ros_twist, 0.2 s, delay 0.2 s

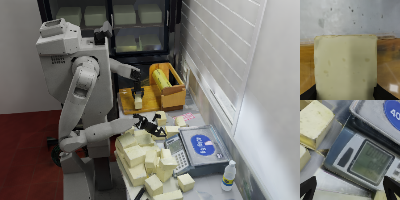R 437 -237 134, 76 3 -64, 34 -87 36, 89. L 333 227 99, -1 -27 -96, -100 2 1, 50. Camera 167 -1532 1306, 12 82 -56, 99 -15 0

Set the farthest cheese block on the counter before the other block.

right_twist: {linear: {x: 0.000, y: 0.000, z: 0.000}, angular: {x: 0.00, y: 0.00, z: 0.00}}
right_gripper: {position: 0.089}
left_twist: {linear: {x: 0.030, y: -0.109, z: 0.004}, angular: {x: -0.06, y: 0.02, z: -0.02}}
left_gripper: {position: 0.010}
